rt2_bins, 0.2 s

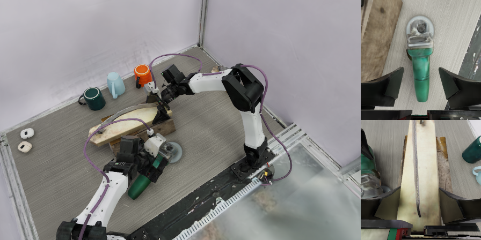R 398 -43 117, 10 91 -39, 99 -10 2, 84. L 201 65 100, 19 -65 -73, -96 -28 1, 88. Camera -163 177 969, 45 -31 -84, -56 -83 0

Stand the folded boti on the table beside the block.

0 130 127 152 132 122 128 76 128 128 128 128 128 128 1
